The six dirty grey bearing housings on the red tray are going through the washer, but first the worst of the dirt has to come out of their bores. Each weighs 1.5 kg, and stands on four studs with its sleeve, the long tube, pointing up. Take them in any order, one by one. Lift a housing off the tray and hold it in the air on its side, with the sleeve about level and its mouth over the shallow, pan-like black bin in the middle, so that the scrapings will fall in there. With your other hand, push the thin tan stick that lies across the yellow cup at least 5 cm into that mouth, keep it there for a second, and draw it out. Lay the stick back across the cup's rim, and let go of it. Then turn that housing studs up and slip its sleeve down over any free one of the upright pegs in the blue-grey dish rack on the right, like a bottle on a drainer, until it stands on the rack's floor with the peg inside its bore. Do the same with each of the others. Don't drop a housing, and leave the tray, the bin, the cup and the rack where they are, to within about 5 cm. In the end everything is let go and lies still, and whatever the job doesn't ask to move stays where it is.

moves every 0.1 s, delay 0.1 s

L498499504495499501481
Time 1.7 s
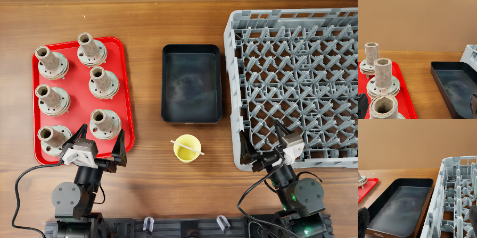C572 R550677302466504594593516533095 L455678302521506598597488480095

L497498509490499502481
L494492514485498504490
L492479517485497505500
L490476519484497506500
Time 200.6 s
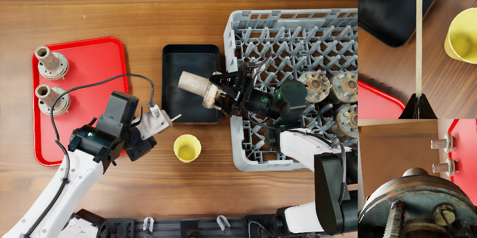C572 R520673327406502534501600496093 L481693302537589527551505414004

L488474531509525501498
L488474533509527502498
L492477528509523501498
L494477529510524501498
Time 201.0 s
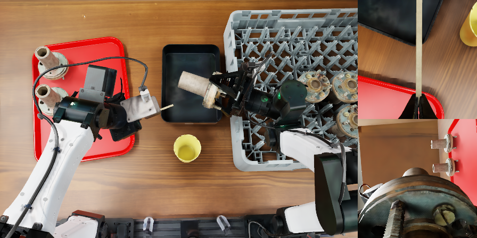C572 R520673327406502534501600496093 L474689312538589523533509406004

L493476530510525501498
L494475540512527501498
L496475542512528500498
L504476540513529499498
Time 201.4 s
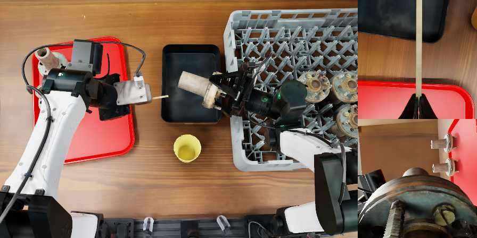C572 R520673327406502534501600496093 L470684322540590519513515402004

L510478536512528499498
L512482525510522498498
L512484521509518498498
L513485517508516498498
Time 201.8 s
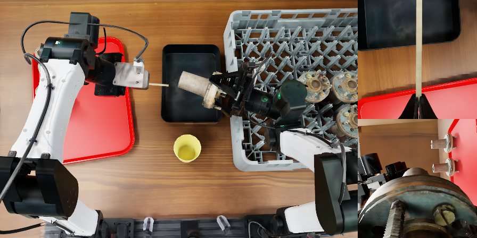C572 R520673327406502534501600496093 L470680333544589516490523403004

L514486517507515498498
L514488515506514498498
L513489511505511498498
L513489509504510498498
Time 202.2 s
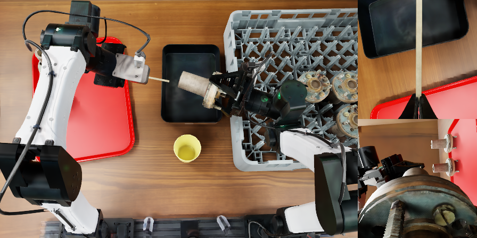C572 R520673327406502534501600496093 L471679338545588515479527406004

L513489508504509498498
L514489509504510498498
L515490508504510498498
L514491507504509497498
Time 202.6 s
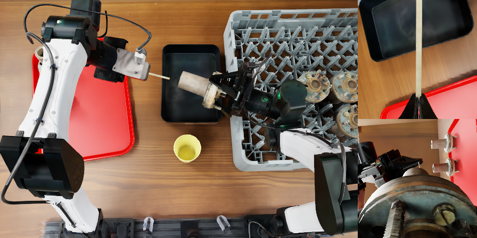C572 R520673327406502534501600496093 L472678341545588515473529408004

L513492504503507497498
L512492501502505497498
L511492501501504497498
L511492500501503497498
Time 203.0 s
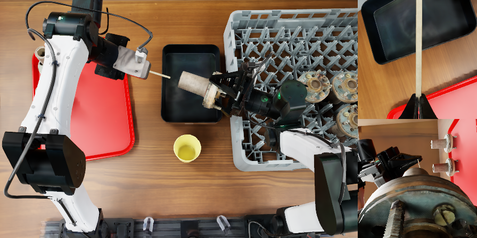C572 R520673327406502534501600496093 L472677342546588514469531410004

L511492501501503497498
L509494500501503498498
L506496500
L503499500
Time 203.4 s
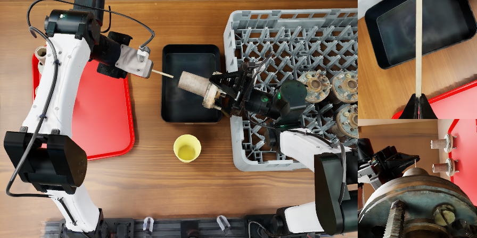C572 R520673327406502534501600496093 L475676342548587514467532411004

hold
hold
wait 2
L507500497
L514501495
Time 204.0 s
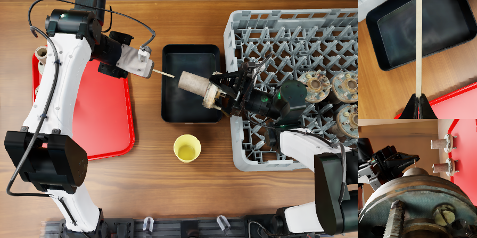C572 R520673327406502534501600496093 L476675342548587514467532411004

L524501489
L527502487
L519500487499497501498
L514495488500495501498
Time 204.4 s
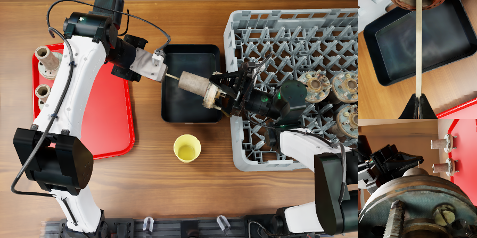C572 R520673327406502534501600496093 L485678340549586510464531412004

L510492490502495501498
L510492490502495501498
L508493490501496501498
L505494492501496502498
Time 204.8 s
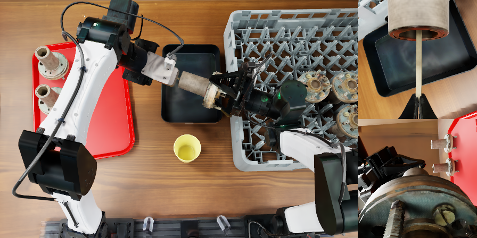C572 R520673327406502534501600496093 L491678338550586510464531412004

L503494493502496502498
L502494494502496502498
L502494493502496501498
L502494494502496501498
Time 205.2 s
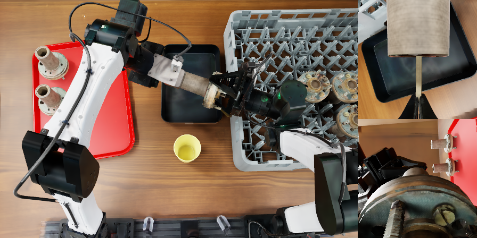C572 R520673327406502534501600496093 L494678337549586510464530412004

L501493494502496501498
L498493495502496502498
L496493496503497502498
L494493496503497501498
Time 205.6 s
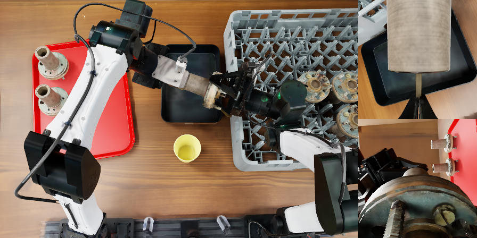C572 R520673327406502534501600496093 L496678336549587509465530411004

L494493496503497501498
L494492496503497501498
L494492497503497501498
L496493498502497501498
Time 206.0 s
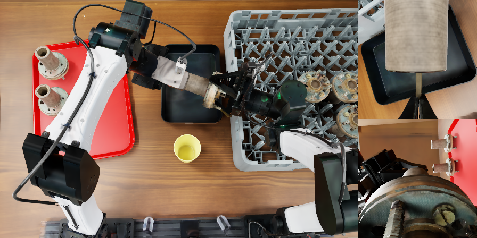C572 R520673327406502534501600496093 L495677335549587511465530411004

L497497499
L498501500
L499503500
hold
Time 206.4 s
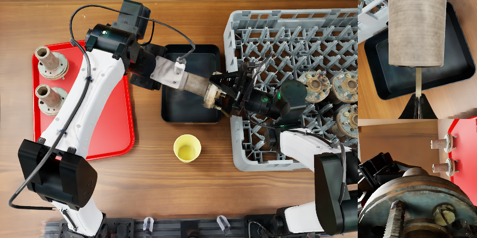C572 R520673327406502534501600496093 L495676335548587513467532411004

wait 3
L492500503
L484500506
L472499511
L461499515
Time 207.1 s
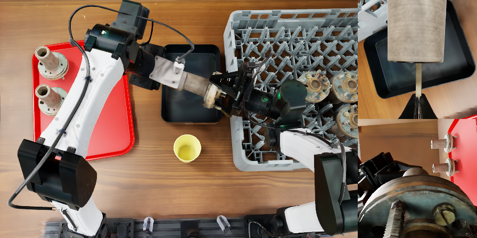C572 R520673327406502534501600496093 L493676335547587513468531410004

L464498517502502499498
L465500517501502498498
L464504512499502498498
L474505511499502498498
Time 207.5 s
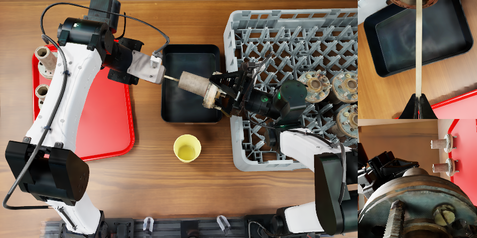C572 R520673327406502534501600496093 L479675338546588515470531410004

L482507499498495497498
L489509486495489496498
L488511473492482496498
L486505468492477495498
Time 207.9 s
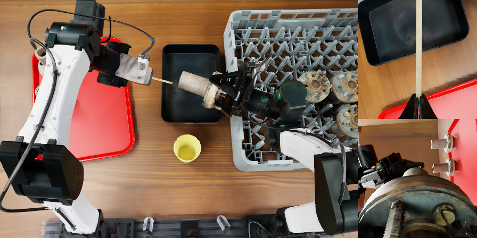C572 R520673327406502534501600496093 L473679336545588514475528407004

L491503466493475496498
L496508463492474496498
L503513463490474496498
L508516462489474496498
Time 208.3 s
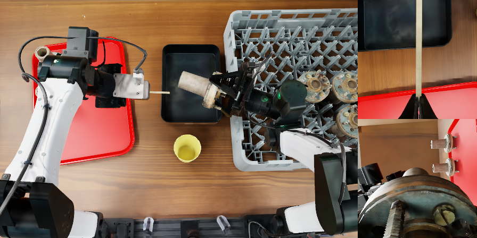C572 R520673327406502534501600496093 L471681324545587521499524403004

L516516464490475496498
L519517465490475495498
L514512475492479496498
L514513476492480496498
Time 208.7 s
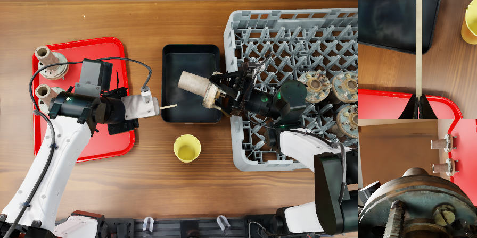C572 R520673327406502534501600496093 L476686312543587525521517404004

L517515475493480497498
L518515473492481497498
L518515473492480497498
L519516474493479497498
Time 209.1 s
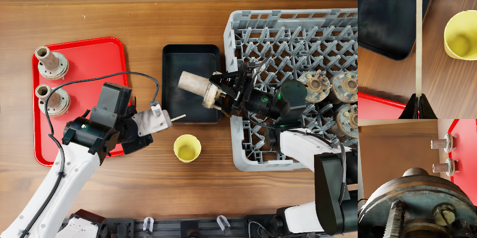C572 R520673327406502534501600496093 L483690303543586527536511407004

L519517474493479497498
L516515477493479498498
L512513482493480499498
L509511487495482499498
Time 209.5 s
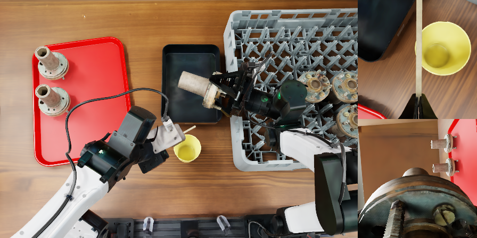C572 R520673327406502534501600496093 L491694293542586528549505413004

L506510491496485499498
L504508493497487500498
L502506496498490501498
L502505497499492501498
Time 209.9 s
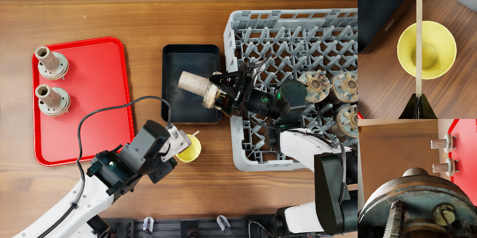C572 R520673327406502534501600496093 L495697289540587529559500419004

L502505498500493501498
L502505497500494501498
L502505497499494501498
L502505497499494500498
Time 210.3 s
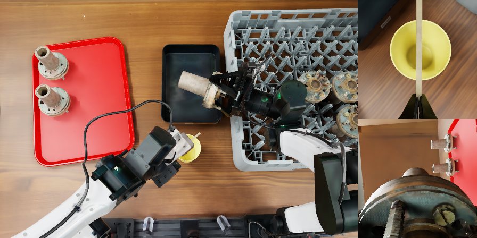C572 R520673327406502534501600496093 L496698287539587531563499422004

L501504499500495501498
L499503500500497501498
L498502502
L498502502
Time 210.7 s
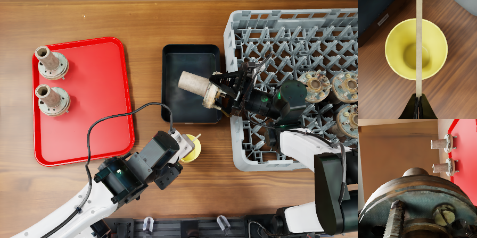C572 R520673327406502534501600496093 L497698286539587531565498424004

L499502502
L499502502
L499502502
L499502501
L499502500
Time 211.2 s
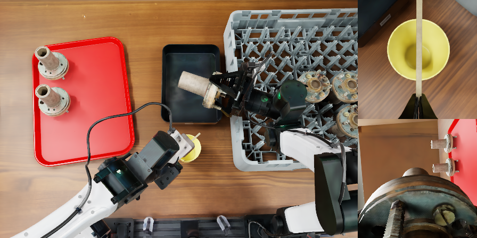C572 R520673327406502534501600496093 L497698286538587532566498425004

hold
hold
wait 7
L501506500499500502498
L501510500498500503498
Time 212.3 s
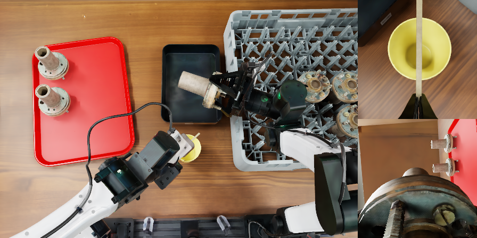C572 R520673327406502534501600496093 L497699286537587532566499425004

L501511501497500503498
L500509502498499503498
L501508502498499502498
L501506502498499502498
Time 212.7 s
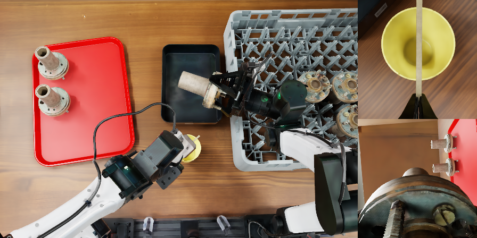C572 R520673327406502534501600496093 L497703286534590529566499425004

L502506502498499502498
L502506503498499502498
L503503503
L503498504
